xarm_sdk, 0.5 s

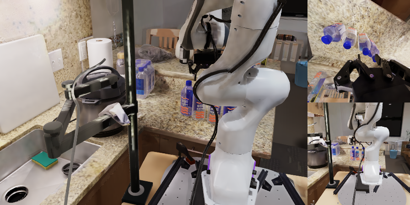R 457 154 368, 29 6 -96, -22 98 0, 55. Camera -768 47 823, 87 24 -43, 27 -96 0
arm.set_servo_cartesian([457.3, 154.1, 367.7, -179.8, 17.1, -167.1])
arm.set_gripper_position(531)

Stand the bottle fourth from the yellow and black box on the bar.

arm.set_servo_cartesian([459.9, 153.2, 353.7, -179.6, 17.0, -167.2])
